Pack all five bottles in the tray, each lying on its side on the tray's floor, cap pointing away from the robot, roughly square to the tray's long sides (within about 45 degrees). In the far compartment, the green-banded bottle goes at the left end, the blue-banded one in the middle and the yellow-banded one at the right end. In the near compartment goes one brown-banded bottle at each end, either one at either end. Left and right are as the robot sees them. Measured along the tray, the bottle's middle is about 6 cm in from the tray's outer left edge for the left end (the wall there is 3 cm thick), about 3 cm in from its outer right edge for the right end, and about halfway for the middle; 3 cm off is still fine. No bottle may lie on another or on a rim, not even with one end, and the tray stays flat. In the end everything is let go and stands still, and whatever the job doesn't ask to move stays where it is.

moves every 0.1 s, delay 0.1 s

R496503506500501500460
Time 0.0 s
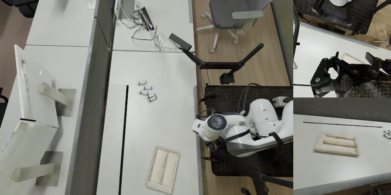C572 R582751264517597484524481405089e683643290

R492506512501501501460
R481513526502502501460
R472519540503502502474
R461526555503502502490
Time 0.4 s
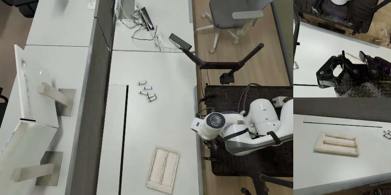C572 R580753267516598484522481404051e680642290

R453531565503501502500
R448533571504501501500
R445535573504502501500
R443535573505502500500
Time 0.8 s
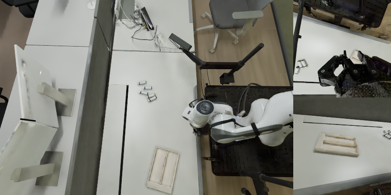C572 R569761285511598485519483403044e668640289

R443535573505502501500
R443535573505501501500
R443535573505501501500
R443534572505502501500
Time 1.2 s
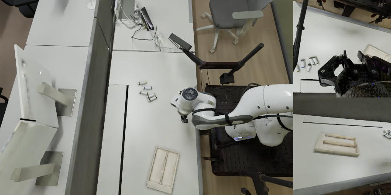C572 R554772306509599489515487402044e646641290

R442534571504502502500
R441535569503503502500
R441535569502503502500
R441535569502503503500
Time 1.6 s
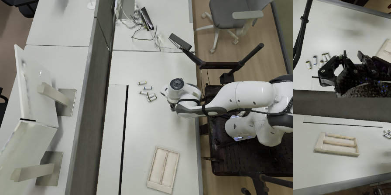C572 R539781327507600494512493401044e625648294

R440536570502503503500
R439536570502503503500
R439536570502503503500
R439537568502502503500
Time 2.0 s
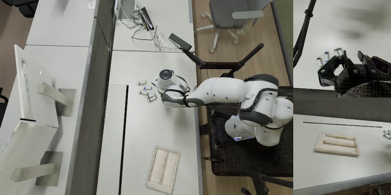C572 R525792348505600497509497400044e608660300

R440537565501502503500
R444537555500502503500
R448537547499502503500
R456533533
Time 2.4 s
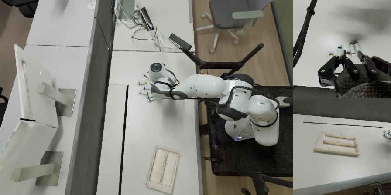C572 R511803368502600501505501400044e595676308

R463529523
R471521512
R477513506
R484505502
